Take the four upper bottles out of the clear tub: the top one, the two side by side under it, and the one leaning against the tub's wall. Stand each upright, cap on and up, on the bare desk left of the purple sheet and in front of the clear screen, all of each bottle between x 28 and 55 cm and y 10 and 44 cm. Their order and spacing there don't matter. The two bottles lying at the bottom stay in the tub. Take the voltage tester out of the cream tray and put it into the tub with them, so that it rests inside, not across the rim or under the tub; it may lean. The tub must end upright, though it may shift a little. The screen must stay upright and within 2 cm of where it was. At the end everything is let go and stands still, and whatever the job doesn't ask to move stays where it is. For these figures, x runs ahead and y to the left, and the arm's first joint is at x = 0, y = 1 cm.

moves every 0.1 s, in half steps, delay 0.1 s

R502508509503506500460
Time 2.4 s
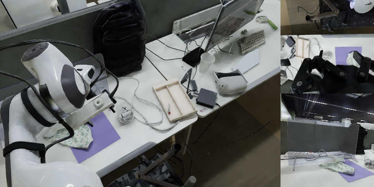C553 R465662344530595505416529454088e483602228

R502518516506510501460
R505544542514526502460
R508566565521540504460
R516600597529560505467
R522622618537574504477
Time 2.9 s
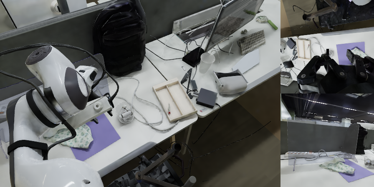C553 R464668349529595508411530467051e480601231

R526640632541586503487
R527648640541590503500
R527652642541592503500
R525654647542592505500
R522654649543594506500
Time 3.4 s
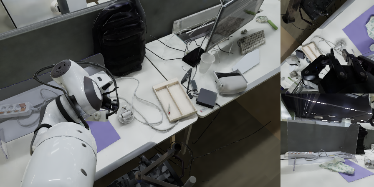C553 R468692372532593518407527525033e469593249

R518650647543590506500
R511610617531566506500
R510608618529562508500
R512610621532564508500
R517624617532558505500
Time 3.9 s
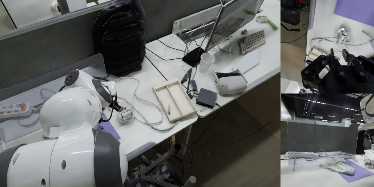C553 R471716391539590521430514570033e464591282

R518640609527550504500
R519638585518534506500
R520628566512522506500
R517594550508512504500
R513562538505506503500
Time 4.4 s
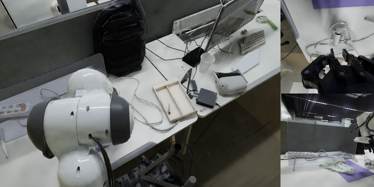C553 R474738403543588522450503586033e466599307

R505530529
R502510524
R501500520
R501498517
R500498516
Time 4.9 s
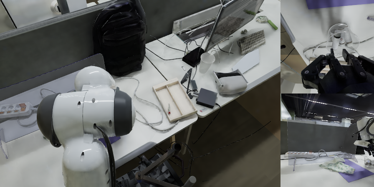C553 R475744406543588521451503587033e467603314

R500500513
R501502507
R501502504
hold
hold
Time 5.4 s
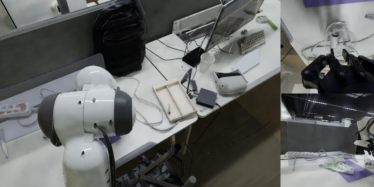C553 R475744408542588523451501587033e467603315

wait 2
R502506499
R504510499500502500500
R510524497500504500500
R514534499500506500500
R516542498500508500500
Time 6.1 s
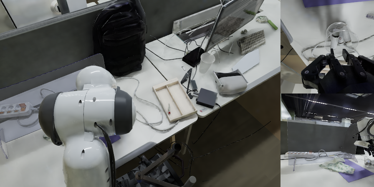C553 R476746407543588522452501588033e467604316

R517546499498508501500
R514540502498506501500
R509532505
R505524506
R502520506
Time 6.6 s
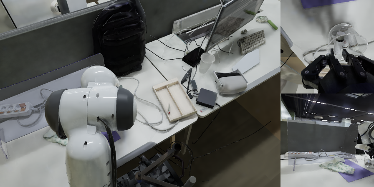C553 R479753407543588520456502590033e468607320

R501518504
R502516503
R502512503
R502508503
R500504503
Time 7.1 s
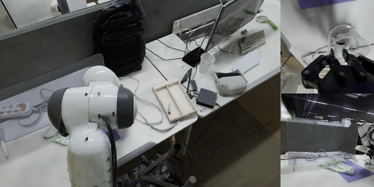C553 R480756407543588520456502590033e468609323

hold
hold
hold
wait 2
R502500499500500500467
R502502499500500500467
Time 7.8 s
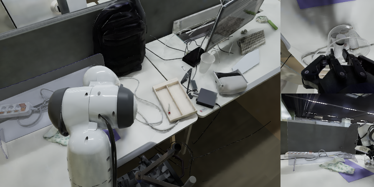C553 R480756408543588520456501590032e468610323

R502502499500500500469
R500502500500500500478
R500504500500500500478
R502504499500500500478
R500498500
R500492500
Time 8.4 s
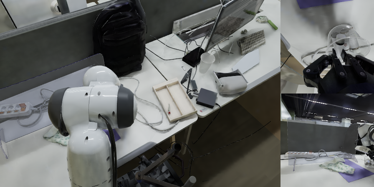C553 R480756408543588520456501590022e468609323

R500478503
R498464504
R498438504
R499414498
R505400471
R513394439
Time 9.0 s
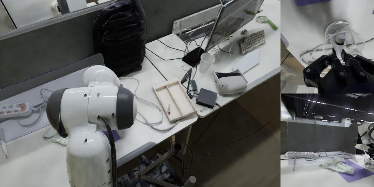C553 R479751411542588522456499590022e468608320

R522402403495500497490
R528408381493502495490
R525426390493502495490
R520442410495502497490
R514460435493502498490
